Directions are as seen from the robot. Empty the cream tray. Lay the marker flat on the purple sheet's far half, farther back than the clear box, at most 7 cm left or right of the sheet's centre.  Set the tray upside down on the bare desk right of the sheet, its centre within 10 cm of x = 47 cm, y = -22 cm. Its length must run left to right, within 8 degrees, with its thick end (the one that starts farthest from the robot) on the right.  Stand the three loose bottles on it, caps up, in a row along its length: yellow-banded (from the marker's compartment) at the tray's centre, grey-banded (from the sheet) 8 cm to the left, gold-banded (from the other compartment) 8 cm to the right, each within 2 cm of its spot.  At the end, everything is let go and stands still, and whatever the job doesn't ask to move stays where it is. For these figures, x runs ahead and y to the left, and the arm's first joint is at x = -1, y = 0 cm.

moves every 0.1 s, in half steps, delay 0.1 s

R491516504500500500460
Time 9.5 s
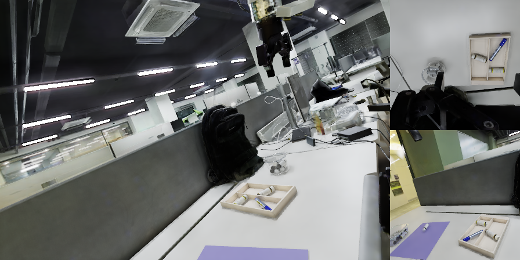C503 R577495411500596528414514452084e628434283

R484532510498502501460
R472554518498504501460
R458570523496506501461
R451578525494510502470
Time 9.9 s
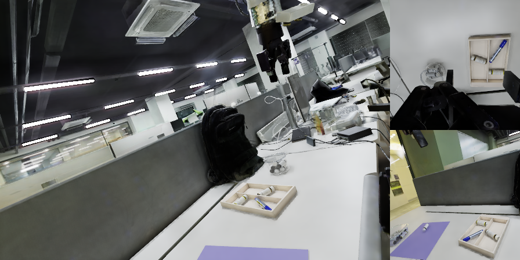C503 R576499411501596527414514452058e627433285

R447582528494512502479
R447582528494512502487
R447580528493512504500
R447580528493512504500
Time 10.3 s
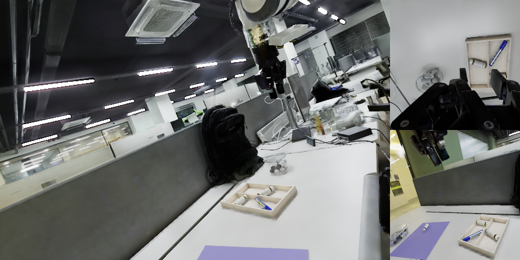C503 R570511415503597524412514455032e622429293

R447580528493512504500
R447580528493512504500
R445580529493514504500
R445578529493514504500
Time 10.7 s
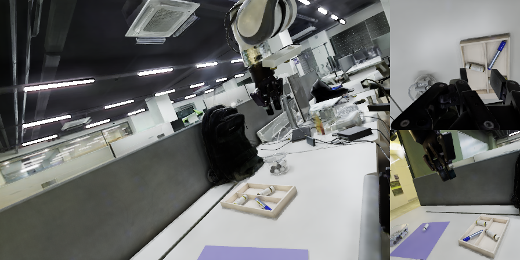C503 R564524418503598521410512459032e616425303

R444576531493514504500
R445576535493514504500
R444576537493512504500
R444576537493512504500
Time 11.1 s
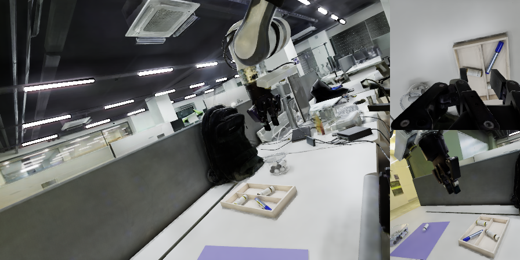C503 R558536420503599517407509463032e608424314

R444578537493514504500
R444578537493514504500
R444578537493514504500
R442578538493514504500
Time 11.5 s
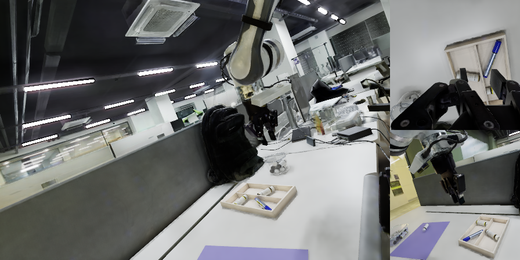C503 R552548424503599513406507468032e600424325

R442580538493512504500
R442580538493512504500
R442580538493514504500
R444582537493514504500
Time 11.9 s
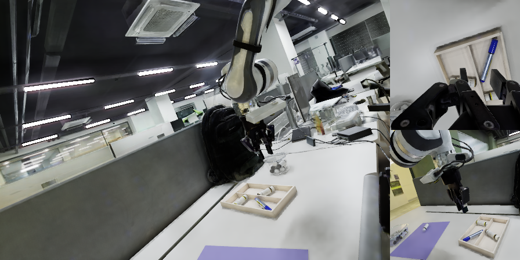C503 R546559427503600509404505472032e592427337

R444582537495514503500
R444582537495514503500
R444582537495514503500
R444582537493512506500
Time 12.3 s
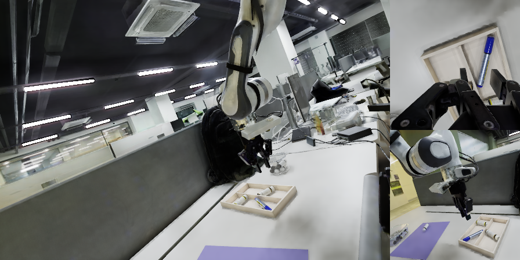C503 R540571430503600505403504477032e584433347

R444582539493512506500
R446582539495512505500
R452576537497510505500
R459562531497510505500
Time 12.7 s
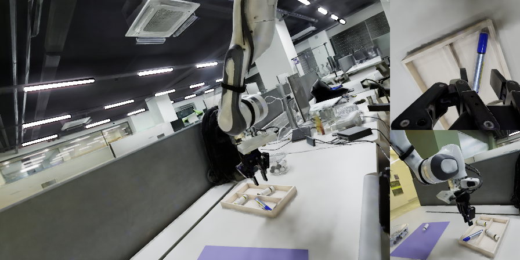C503 R534583433502600501402502481032e577440356

R466552527499508504500
R473540524499508504500
R478534520501506504500
R481528515501506504500
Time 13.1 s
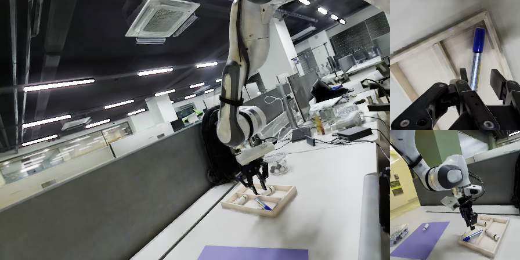C503 R530592436501600500402501482032e573446362

R483520515
R485518512
R487516512
R488516509
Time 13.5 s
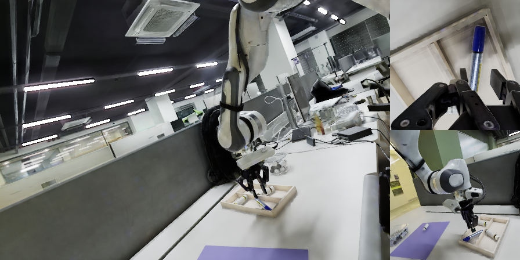C503 R530595436501600500401501483032e571448364

R488518509
R488512509
R488508509
R488502509
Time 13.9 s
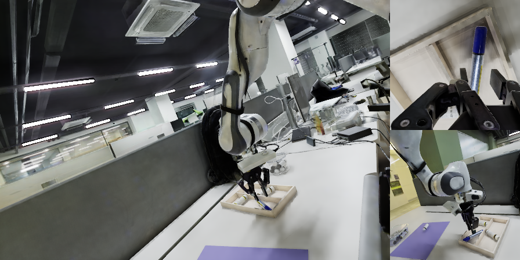C503 R530598436501600500401501483032e571450365

R488498509
R490498509
R490498509
R491498506
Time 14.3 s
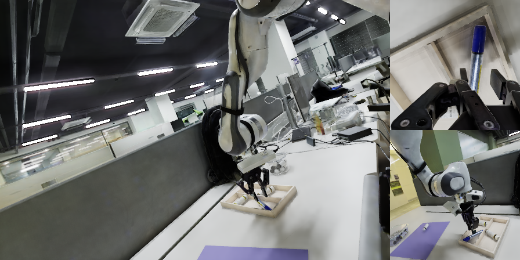C503 R529598437501600500401501484032e570450366

R495500505
hold
hold
hold
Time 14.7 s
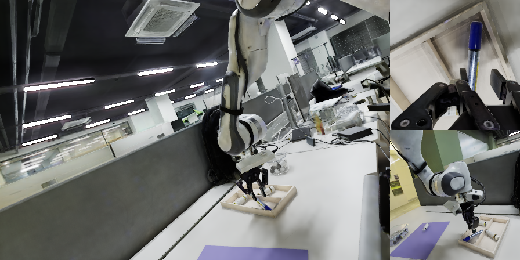C503 R528598437500600501401500485032e570451366

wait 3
R500516500
R499532502499498498500
R499532502
R499538504
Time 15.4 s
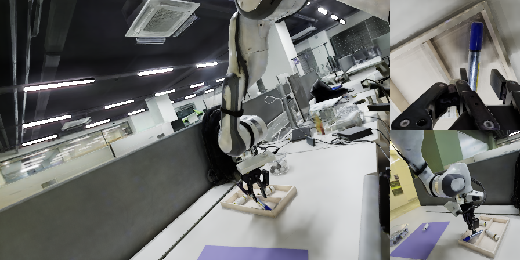C503 R528600437500600500401500485032e570452367

R500536506
R500532506500496500500
R499528504
R499524504
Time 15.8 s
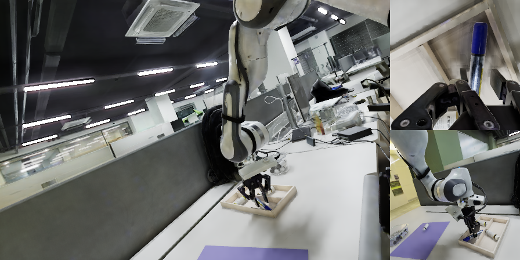C503 R528605438500600500401500485032e568455369

R499522504
R501520504
R501520504
R501520502
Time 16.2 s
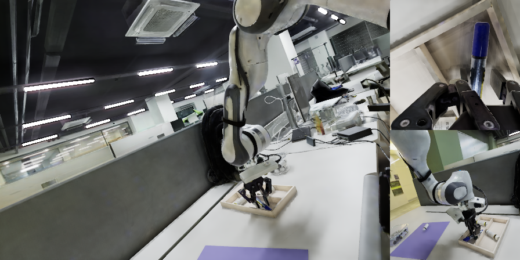C503 R528608438500600500401500485032e568457371

R501520502
R501518502
R501518502
R501518502
R501518502
R501518502
R501518502
R501518502
R502506501
R502494499
R502494499500496500468
R502494499500496500468
R504494499500496500472
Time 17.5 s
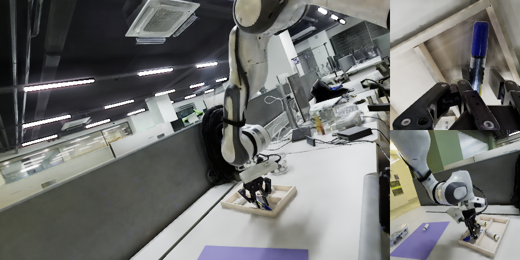C503 R528607438500600500401500485024e568457371

R506496498500496500481
R506496498500496500484
R505496497500496500484
R505496497500496500484
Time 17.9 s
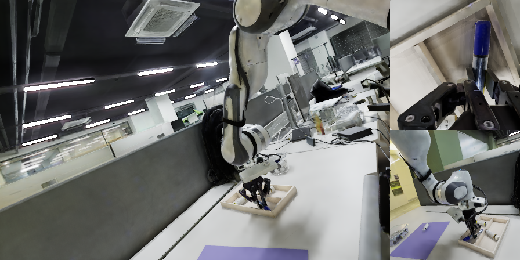C503 R528607438499600500401500485017e568457371

R505496497
R503496497
R503496495
R503496495
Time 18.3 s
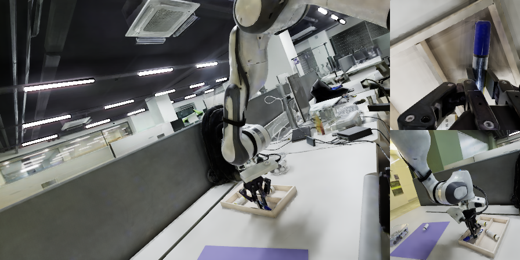C503 R528607438499600500401500483017e568457371

R503476495
R501456496
R501430496
R500410494
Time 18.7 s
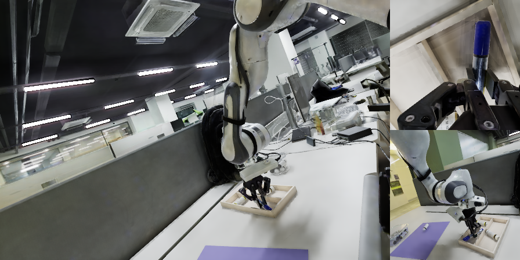C503 R528605439499600501401499483017e569455370

R481420474497510497490
R459438455497518497490
R439464439497530497490
R428482430497538497490
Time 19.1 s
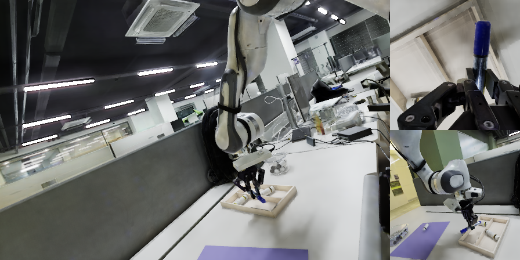C503 R524595437498600502401498486017e570449365

R426492430497542495490
R430494436497544495490
R431494441497546495490
R430492444497548495490
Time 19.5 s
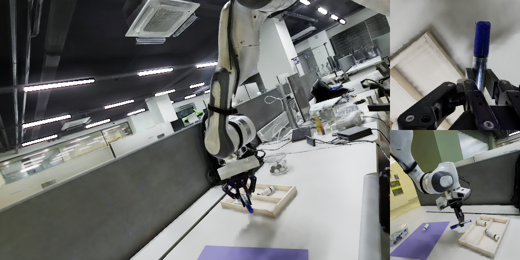C503 R512594427498600501400498503017e565448359

R429492448497548495490
R425494449498548494490
R423494452499548496490
R422498452499548496490
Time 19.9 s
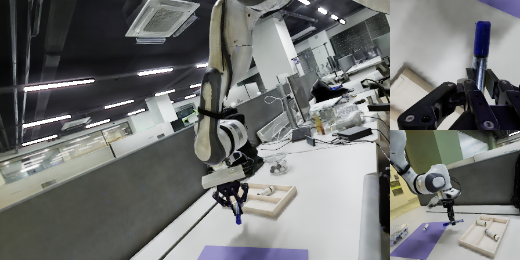C503 R501593417498600501403498524017e560449354

R422502452498548494490
R420506453498548494490
R416510456498548494490
R414516456498546494490
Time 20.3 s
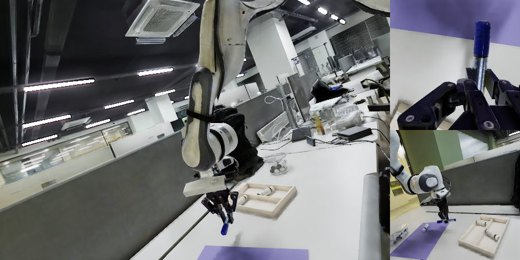C503 R490592408498600500410498543017e556449349

R415518458498546494490
R415520458498546494490
R415522458498548494490
R412522457500548494490
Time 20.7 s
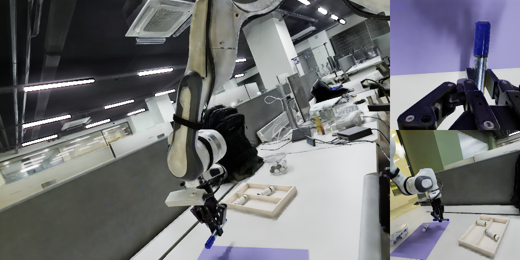C503 R479593400498600500421498561017e551452344

R415528458500542494490
R420532463500536494490
R435530473500528494490
R458540490500520494490
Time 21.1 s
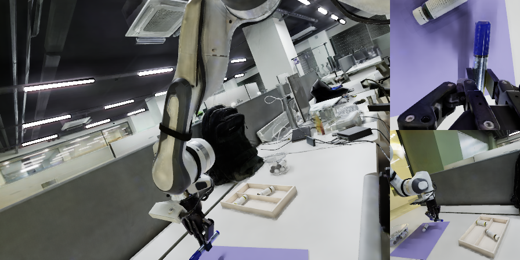C503 R468595392498600500432499574017e545456341

R474544503501514496490
R486546510501510496490
R487544512501508496490
R484536510501506498490
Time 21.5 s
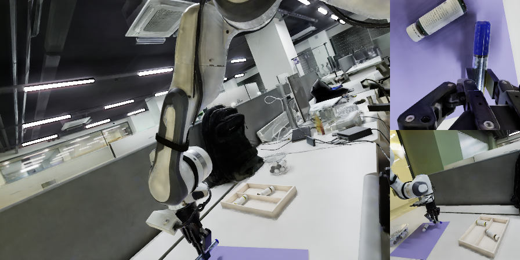C503 R466600390499600499436500576017e542460340

R482532509501506498490
R482530509502506499490
R482530509502506499490
R482532509502506499490
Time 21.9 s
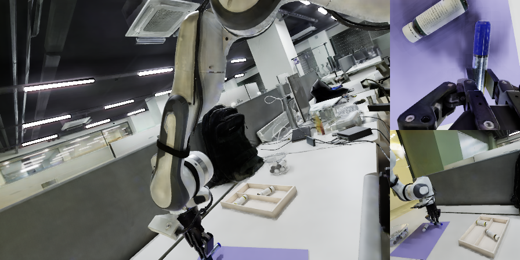C503 R466603391500600499436501577017e541462341

R481528507502506499490
R481524507502506499490
R481518507
R481514507
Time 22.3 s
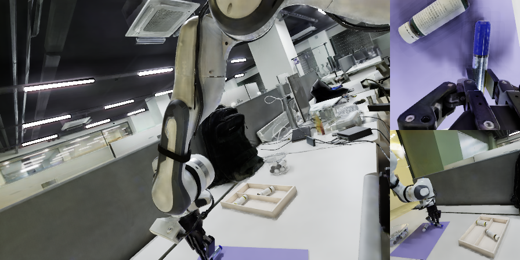C503 R466606391500600499436501577017e540464341

R481512507
R481512507
R485512504
R490510503
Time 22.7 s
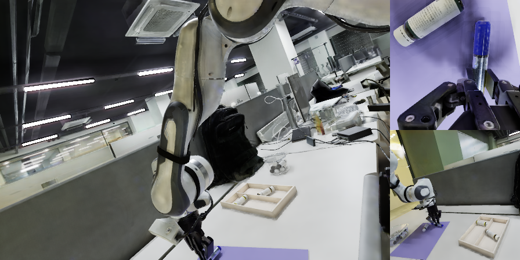C503 R465606391500600499437500578017e539465341

R494506500
hold
hold
R504500499
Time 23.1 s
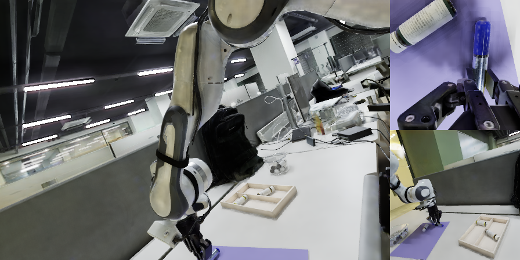C503 R463607392500600500438500579017e538466341

R506500498
R506500498
R506500498
R506500498
R506500498
R506500498
R506500498
R504500499
R504500499
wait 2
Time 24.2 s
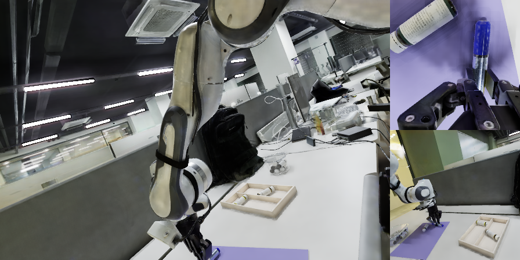C503 R464607392500600500438500579017e538466341

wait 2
R502498499500498500516
R502498499500498500516
R502498499500498500516
R500498500501498502508
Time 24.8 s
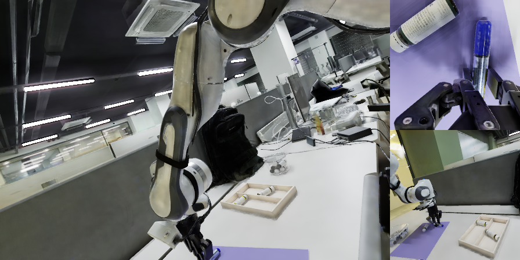C503 R464608391501600500438501579028e538466341

hold
hold
hold
hold
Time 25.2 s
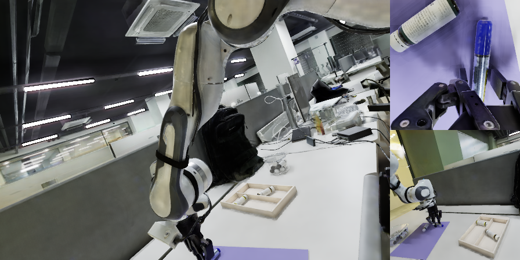C503 R464608391501600499438501578033e538466341

hold
hold
hold
R500496500
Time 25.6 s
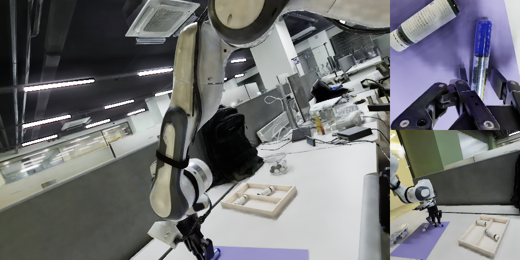C503 R464608392501600500437500578032e538466341

R500494500
R499476498
R499458498
R509444512499502502514
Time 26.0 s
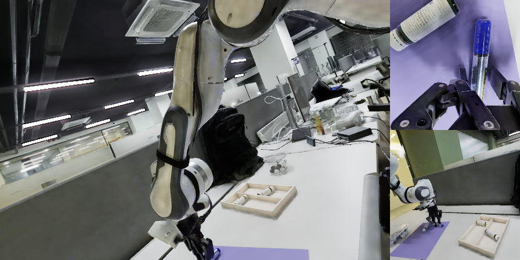C503 R464607392500600500437500578032e539466341

R521436526497502503514
R539444546491502506510
R550454559487502512500
R556466566481502515500
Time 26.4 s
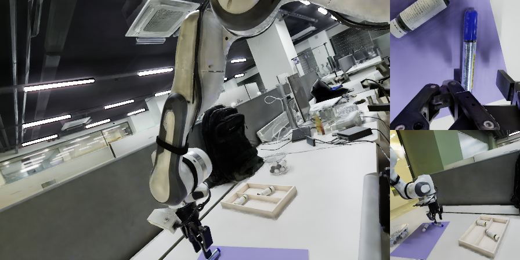C503 R466600397496600500438498578046e542461343

R554472567480502518500
R548476564481502521500
R543476561481502521500
R540478560481500523500
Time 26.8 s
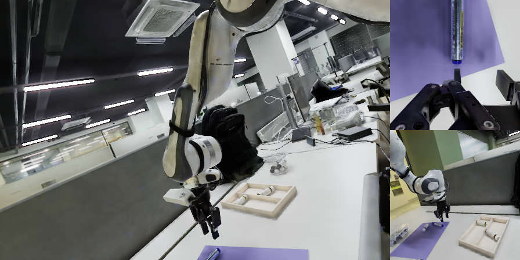C503 R475596409488599492439499579046e550458352

R538478560481500523500
R540480560479500522500
R540480560479500522500
R536478561477500522500
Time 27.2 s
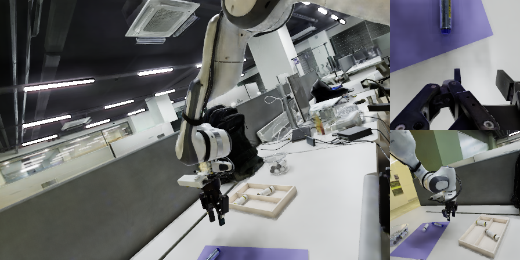C503 R482595419477596485440498580046e557457361

R532476566477500524500
R528478569477500524500
R525484574477502524500
R524490576477502524500
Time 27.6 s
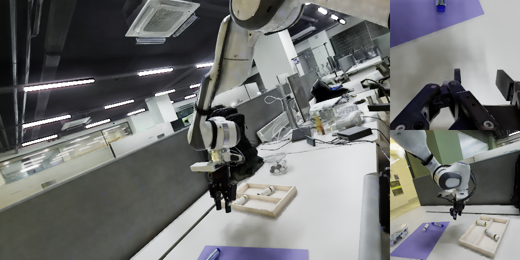C503 R491591429467592477440498580046e565457369

R522496579477502524500
R523500581478500526500
R523502583478500526500
R524502585478500526500
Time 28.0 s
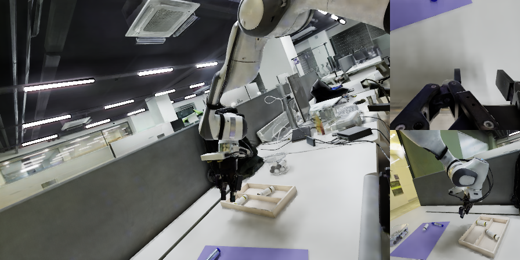C503 R498589439457585470441499581046e572460376

R524502587478502526500
R522504583482502525500
R518508578483502523500
R513510567486500518500
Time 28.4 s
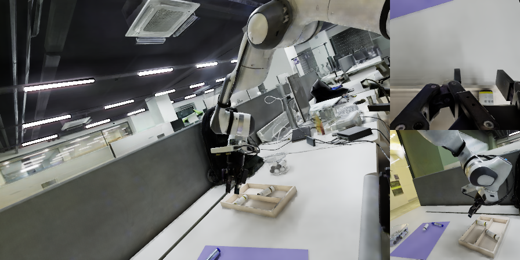C503 R505588450448578464442499582046e579467384

R505518550487500514500
R498524540490500509500
R493528529491500506500
R491528523493498506500
